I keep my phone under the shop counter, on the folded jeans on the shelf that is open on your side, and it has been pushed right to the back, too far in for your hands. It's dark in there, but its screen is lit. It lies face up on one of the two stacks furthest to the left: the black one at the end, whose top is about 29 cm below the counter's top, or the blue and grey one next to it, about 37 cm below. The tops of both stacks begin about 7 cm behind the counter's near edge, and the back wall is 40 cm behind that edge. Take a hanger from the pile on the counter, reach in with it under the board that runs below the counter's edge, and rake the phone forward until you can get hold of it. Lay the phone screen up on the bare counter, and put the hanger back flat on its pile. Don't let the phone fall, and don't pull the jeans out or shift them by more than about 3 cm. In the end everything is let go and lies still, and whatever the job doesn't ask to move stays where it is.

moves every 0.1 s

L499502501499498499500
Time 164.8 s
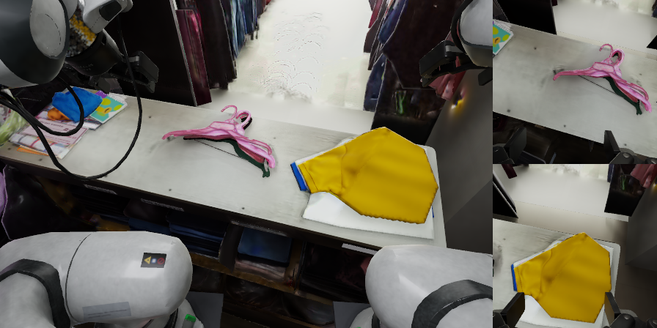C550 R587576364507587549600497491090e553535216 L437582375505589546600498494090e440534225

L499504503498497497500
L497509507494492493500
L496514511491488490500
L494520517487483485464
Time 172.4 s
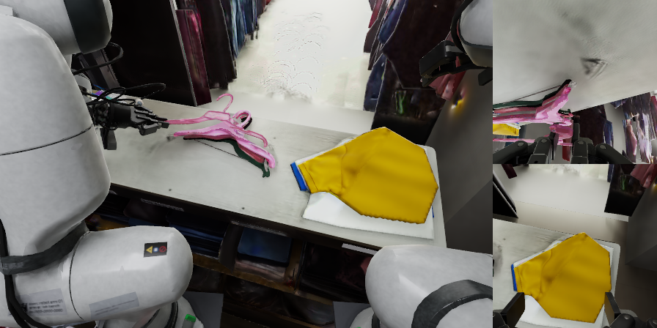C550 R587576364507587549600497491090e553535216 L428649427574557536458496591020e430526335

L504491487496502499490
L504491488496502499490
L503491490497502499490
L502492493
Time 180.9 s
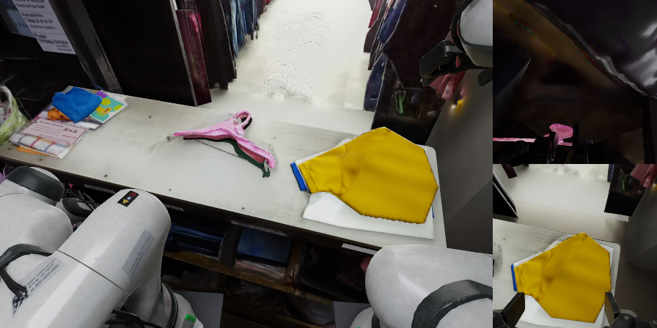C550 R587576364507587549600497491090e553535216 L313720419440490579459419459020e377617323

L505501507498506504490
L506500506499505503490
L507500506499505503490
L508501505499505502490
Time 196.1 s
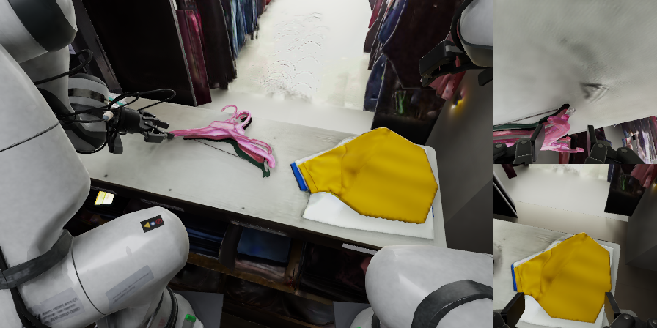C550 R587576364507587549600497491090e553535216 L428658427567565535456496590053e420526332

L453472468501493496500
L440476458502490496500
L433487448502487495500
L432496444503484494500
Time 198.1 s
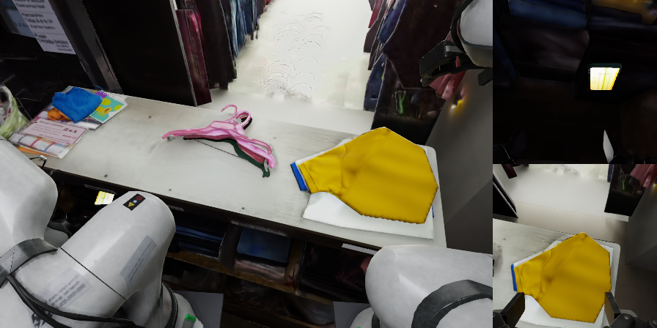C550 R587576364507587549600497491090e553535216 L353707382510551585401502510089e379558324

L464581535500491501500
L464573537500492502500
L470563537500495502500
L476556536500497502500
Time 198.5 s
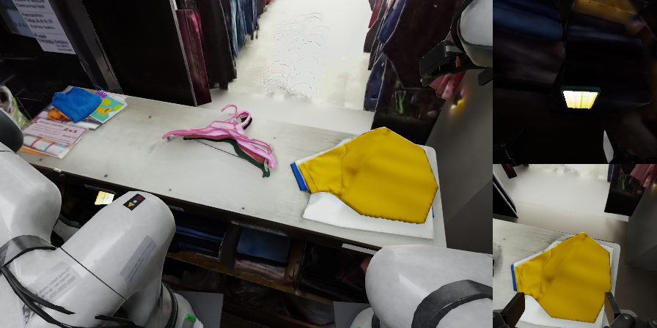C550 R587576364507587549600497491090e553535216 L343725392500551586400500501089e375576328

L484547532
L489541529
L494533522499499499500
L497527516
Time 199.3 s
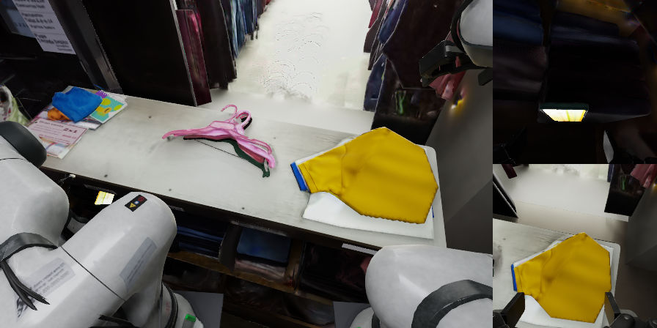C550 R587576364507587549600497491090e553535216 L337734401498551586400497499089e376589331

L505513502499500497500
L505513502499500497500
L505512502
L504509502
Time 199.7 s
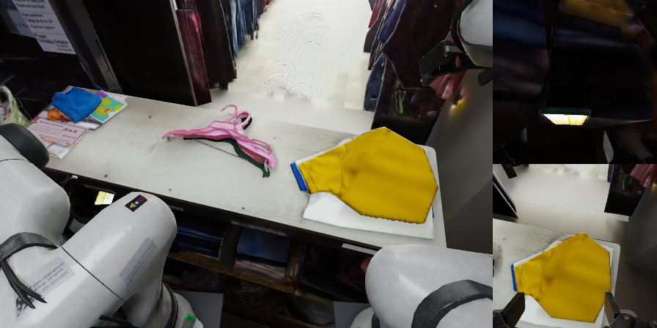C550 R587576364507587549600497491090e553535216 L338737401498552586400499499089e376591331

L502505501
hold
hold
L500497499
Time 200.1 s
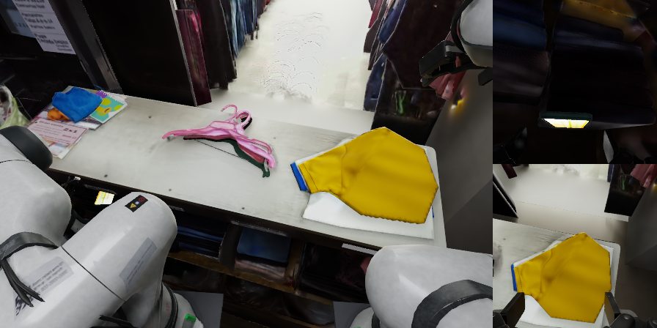C550 R587576364507587549600497491090e553535216 L338738402498552586400499499089e377593331

L500497499
L501498499
L501498499
L501498499
L501498499
L501498499
L501498499
L501502501
L501506504
L502513509
L503520514
L503524520501501500500
L502525525
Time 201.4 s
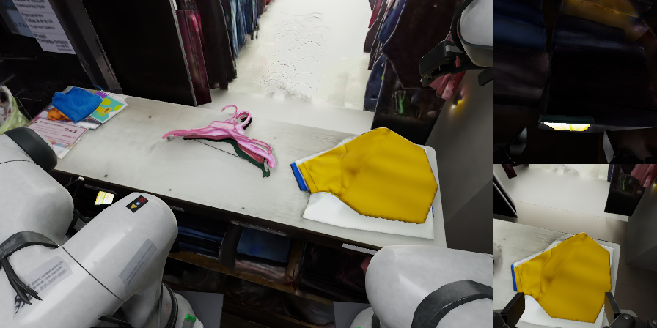C550 R587576364507587549600497491090e553535216 L339740404499552585400499500089e378595333

L501521529
L499516531
L498512531
L497509529
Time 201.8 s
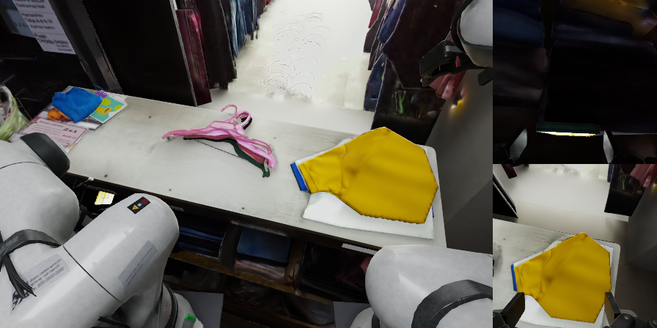C550 R587576364507587549600497491090e553535216 L340743411500552586400499501089e380600335

L497508524
L498508520
L498508515
L498508511
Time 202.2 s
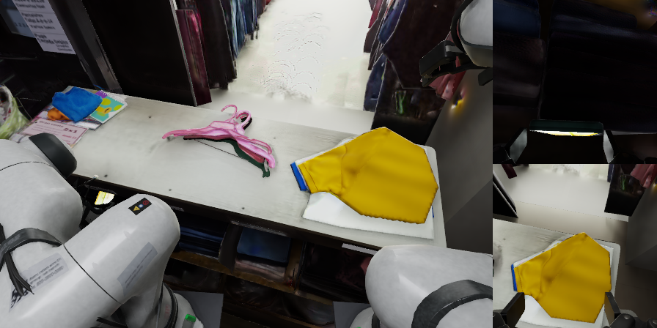C550 R587576364507587549600497491090e553535216 L339743417501552586400499501089e382602337

L498508507
L498508505
L499508504
L499507503
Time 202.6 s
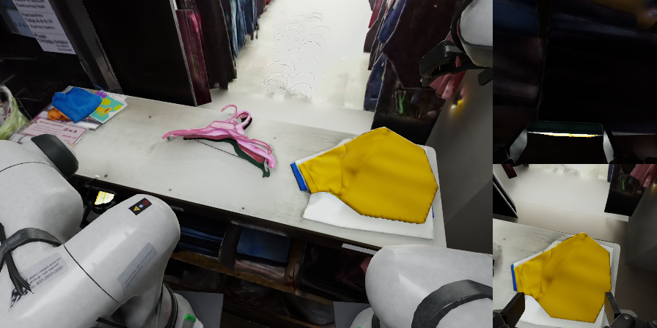C550 R587576364507587549600497491090e553535216 L339744418501552586400499501089e382603337

L499506503
L498504502
L497502502501498500460
L497500501501498500460
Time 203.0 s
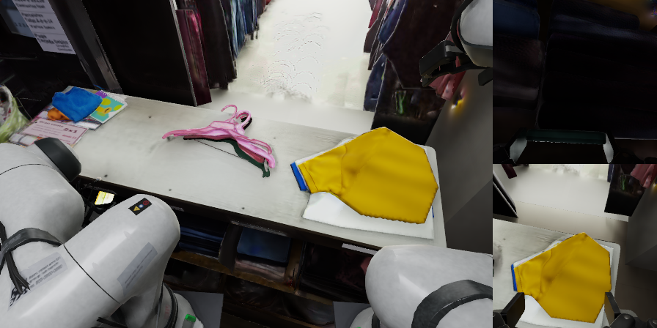C550 R587576364507587549600497491090e553535216 L339746419500551586400499500085e383605337

L497497498500498500460
L499494496500499500460
L499488490500500500460
L500482484500500500460
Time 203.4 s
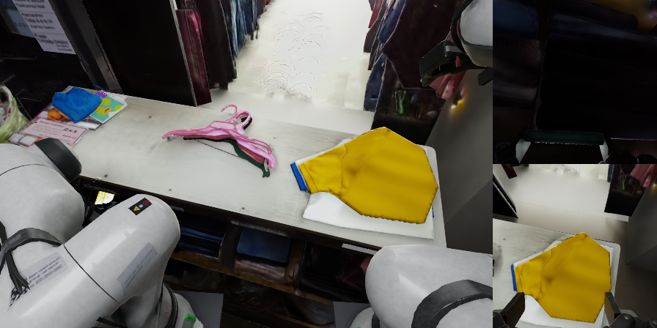C550 R587576364507587549600497491090e553535216 L339746419499551586400500499081e382605336

L500475478
L502468474
L504466477
L507467481
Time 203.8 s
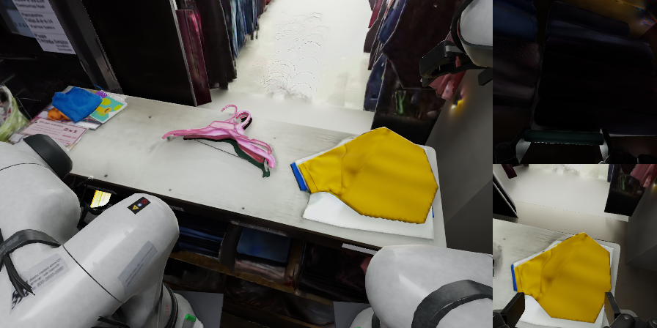C550 R587576364507587549600497491090e553535216 L337743414497553585400500497081e380601335

L509471487502503501490
L510477491502503501490
L510481494502503501490
L509483495502503501490
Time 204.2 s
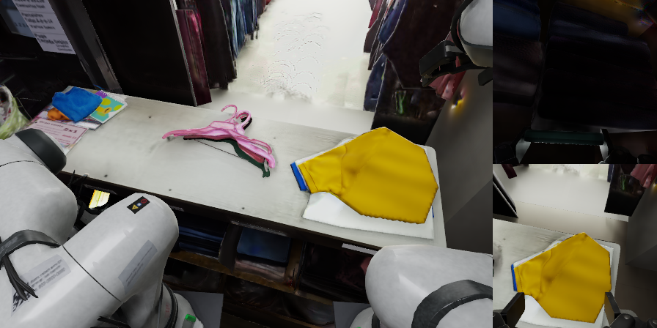C550 R587576364507587549600497491090e553535216 L337741412497553585400501497081e379597335

L508483496502503501490
L507482496503503502490
L506485495502503501490
L507491492
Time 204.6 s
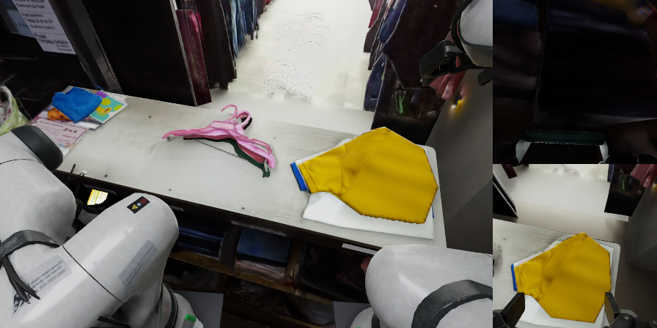C550 R587576364507587549600497491090e553535216 L337736413498550586400498498082e379595335

L508498491
L509503493
L508505496
L504505499
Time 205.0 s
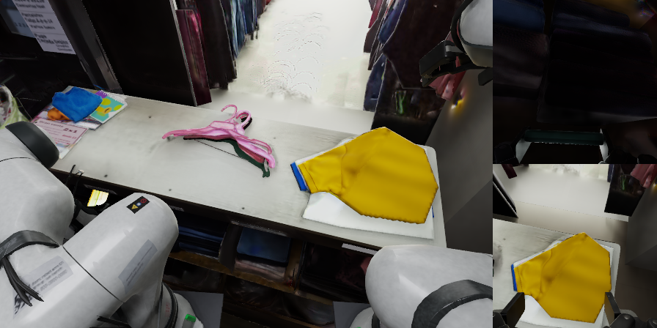C550 R587576364507587549600497491090e553535216 L339736411499551586400499499082e379592334

L501503501
L499502502
L499502503
L499502503
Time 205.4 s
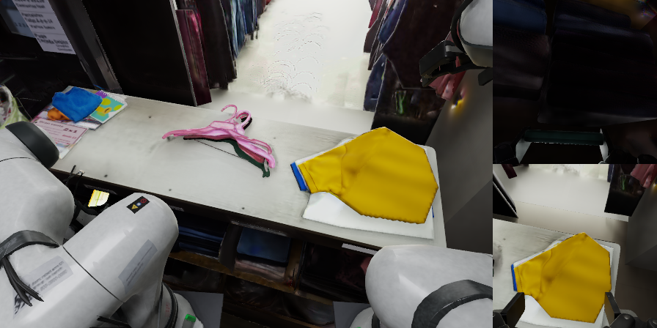C550 R587576364507587549600497491090e553535216 L340736410499551586400500499082e379592334

L498502503
L498502503
L498502502
L499503502
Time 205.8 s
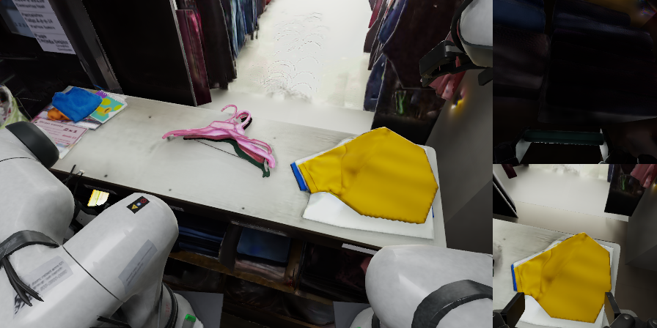C550 R587576364507587549600497491090e553535216 L339736411499551586400499500082e379592334

L500503501
L500504501
L500504500
L500503500
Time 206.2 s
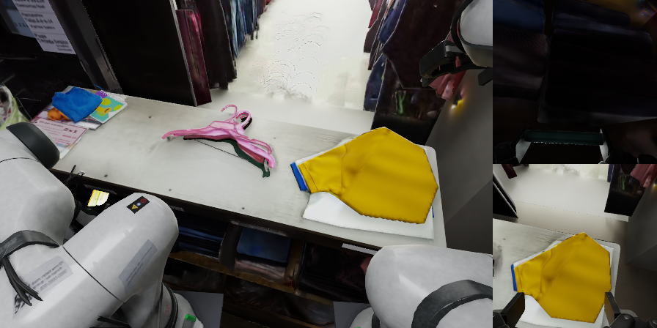C550 R587576364507587549600497491090e553535216 L339736411499551586400499500082e379593334

hold
hold
hold
hold
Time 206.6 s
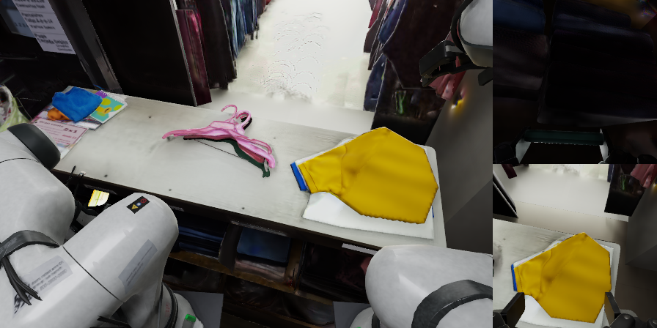C550 R587576364507587549600497491090e553535216 L339737411499551586400500500082e379593334

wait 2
L501498494499499500490
L502496488
L504490471498497498490
L506484455497495496490
L508473435496493495490
L511462423496492495490
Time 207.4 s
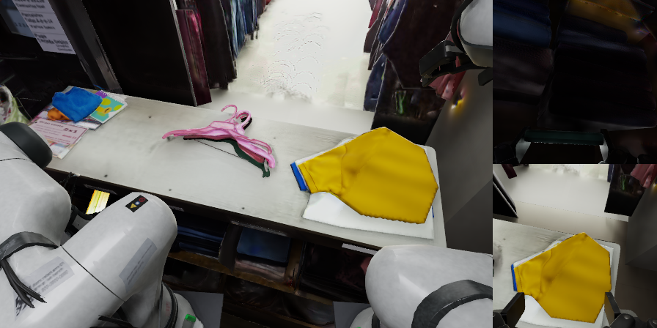C550 R587576364507587549600497491090e553535216 L339737400498554584400504495082e377589331

L515451418497492496490
L519445417498492497490
L522439419498492498490
L523437422498491498490
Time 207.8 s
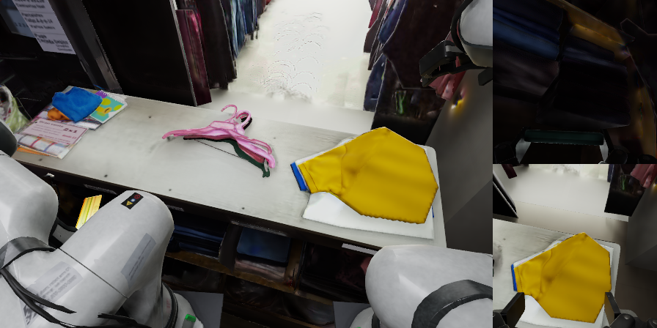C550 R587576364507587549600497491090e553535216 L341727377493558581401508486082e374574323

L522431427499491500490
L520426432500491501490
L517418440502491503490
L514411447503490504490
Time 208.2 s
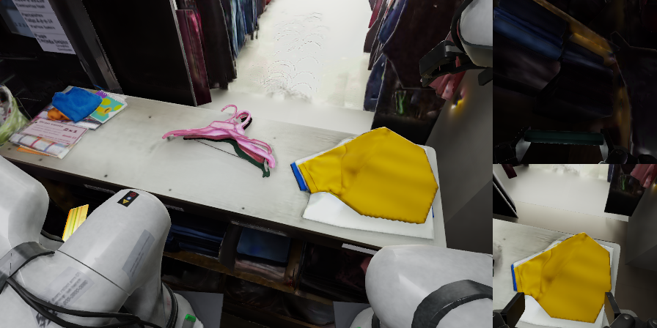C550 R587576364507587549600497491090e553535216 L344712358486559580403510476082e376556315

L511404461505490506490
L510399472507491508490
L509396488508492510490
L508396499509493511490
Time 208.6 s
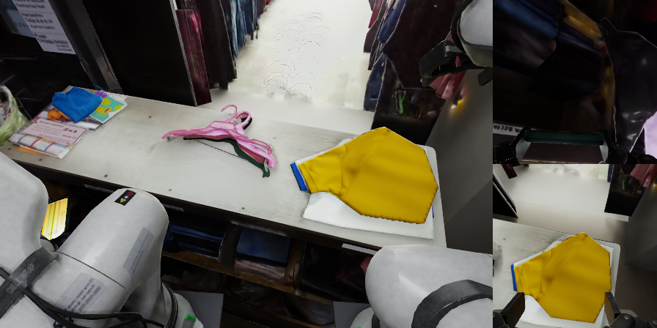C550 R587576364507587549600497491090e553535216 L344688352477554581405507468082e386537307

L514407520508496510490
L519418537507499509490
L529438554505502507490
L536456565502504505490
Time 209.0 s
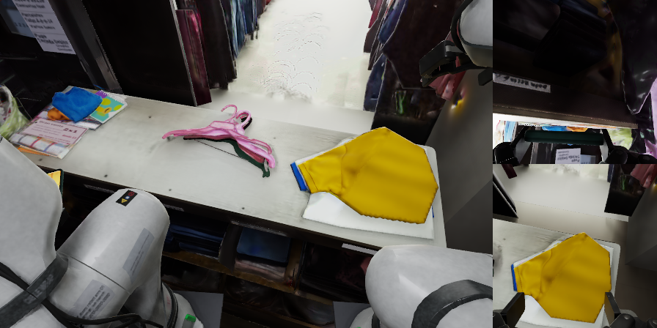C550 R587576364507587549600497491090e553535216 L349667363476546585404502472082e400523304

L543473568500505503490
L545482568499506502490
L545489564498506502490
L542492560497506502490
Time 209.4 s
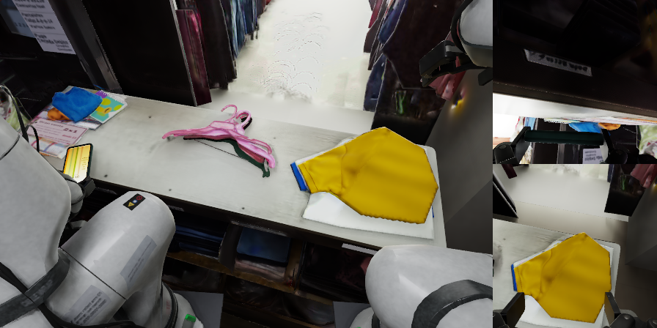C550 R587576364507587549600497491090e553535216 L363663383484546587402502481082e407520309

L537495555497505503490
L533498551497504503490
L528503543498503503490
L525509537497502503490
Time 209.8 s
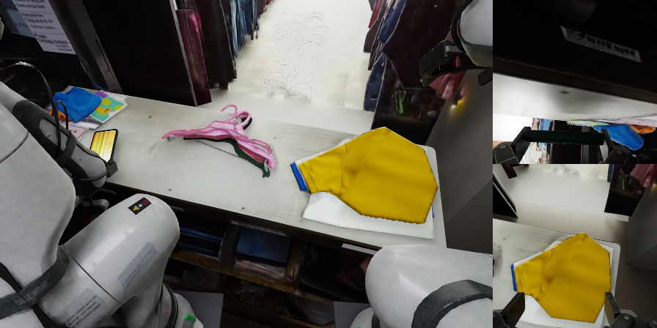C550 R587576364507587549600497491090e553535216 L376663399492548587401502489082e411520315

L518516528497501503490
L513521522497500503490
L505523515498499503490
L500524510499498503490
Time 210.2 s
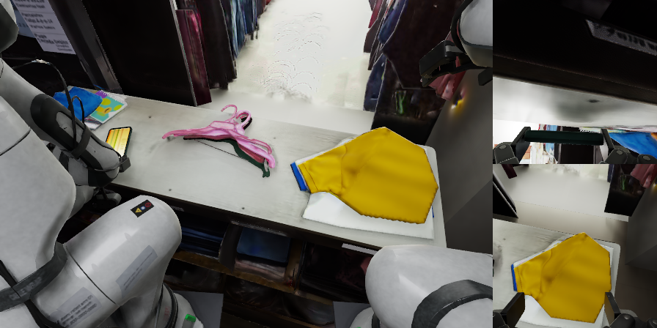C550 R587576364507587549600497491090e553535216 L383667407496550587400503494082e411523320

L495520506499497503490
L493516504500497503490e495511514
L493509504500497503490e499507511
L493504503501497504490
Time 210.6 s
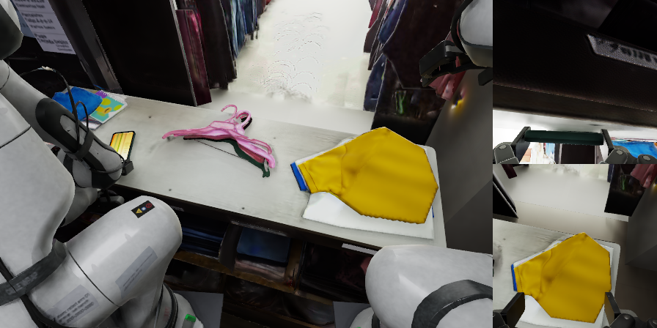C550 R587576364507587549600497491090e553535216 L384672408497551586400503494082e408526324

L493502502501496504490
L493502501501496503490
L493502501501496503514
L493502500501497503508
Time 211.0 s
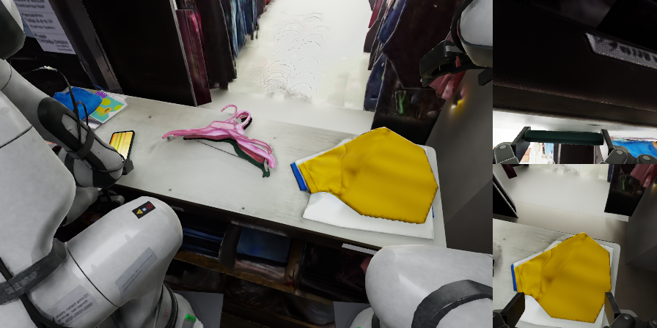C550 R587576364507587549600497491090e553535216 L383672408496551586400502493081e408527324

L495500499500497503508
L497498497500498502507
L499493492
L501487487
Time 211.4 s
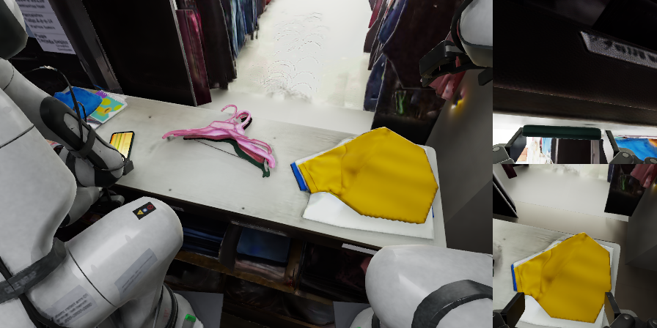C550 R587576364507587549600497491090e553535216 L382672408493550586400500491089e409526324

L502478480
L504469473
L506459466
L507453460
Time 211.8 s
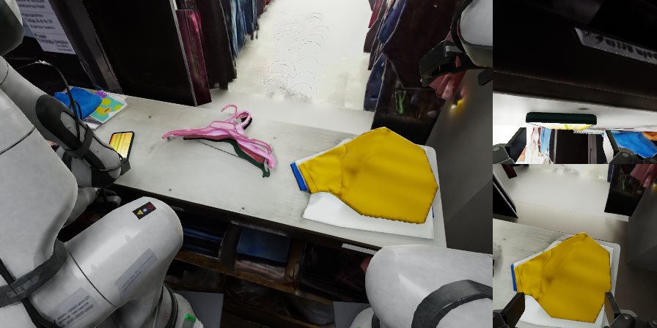C550 R587576364507587549600497491090e553535216 L381667405491550586400499490089e412523321

L509454460
L509457461
L509467467
L509475473498501498500
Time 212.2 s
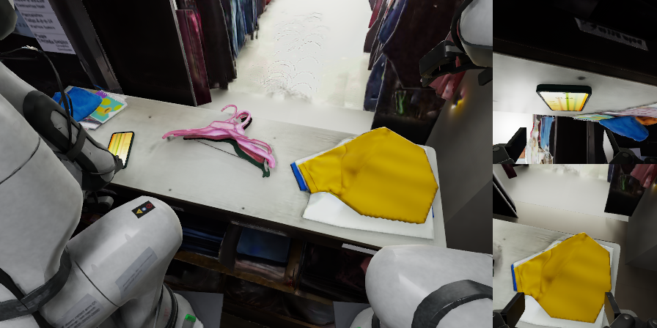C550 R587576364507587549600497491090e553535216 L382658398490549587401498490089e419516312

L508485479498501498500
L507491484498502498500
L505495486498502498500
L504496487498502498500
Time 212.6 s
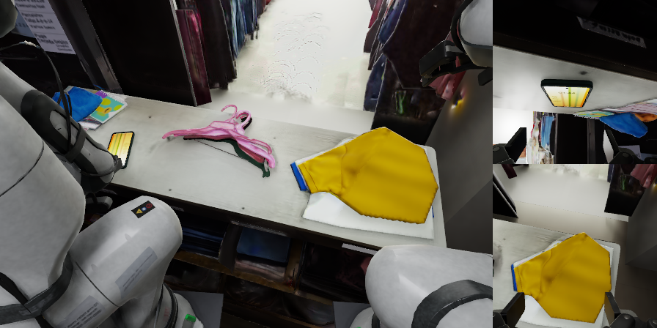C550 R587576364507587549600497491090e553535216 L383655396490549587401498490089e422514309

L504496488498501498500
L504496488498501498500
L503495489
L503495492
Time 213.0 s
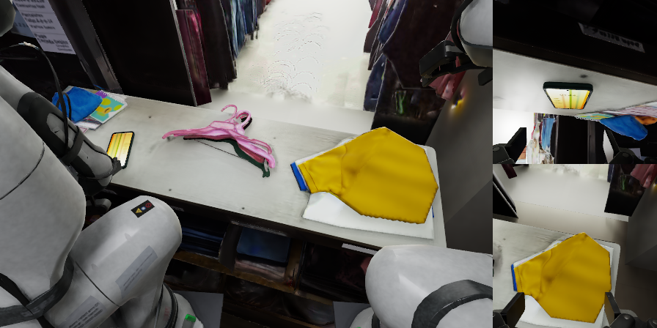C550 R587576364507587549600497491090e553535216 L383655394491550586400500490089e422514308

L503495496
L503497500
L502500502
L501502503
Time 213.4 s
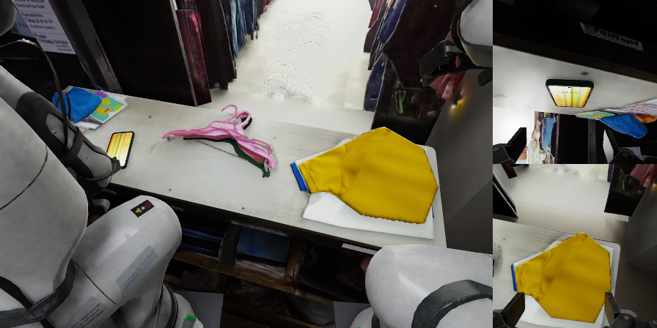C550 R587576364507587549600497491090e553535216 L384653393492550586400499491089e424512306

L500503502
L499503502
L498503501
L498503501
L498503501
L499503502
L499503502
L499503502
L499503502
L499503502
